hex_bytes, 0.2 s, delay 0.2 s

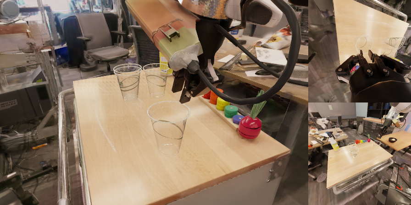R 48 173 368, -15 93 32, -43 -36 83, 28. Camera 334, -2 47 88, 100 3 0

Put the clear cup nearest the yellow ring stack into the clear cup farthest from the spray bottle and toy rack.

8057BB7F7808802807AC7
